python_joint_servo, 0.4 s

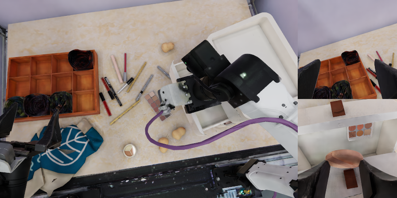R joints 31 91 90 -76 1 -67, 289 -178 204, 16 11 -98, 98 12 18, 46. L joints 1 28 29 8 19 6, 276 263 318, 94 -30 13, -29 -95 -15, 89. Camera 157 6 764, 23 -4 -97, -16 -99 0
right.servo_j([0.533, 1.592, 1.567, -1.329, 0.010, -1.173])
right.gripper.move(0.046)
left.servo_j([0.013, 0.494, 0.503, 0.144, 0.333, 0.102])
left.gripper.move(0.089)

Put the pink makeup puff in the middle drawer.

right.servo_j([0.494, 1.655, 1.423, -1.274, -0.037, -1.237])
right.gripper.move(0.030)
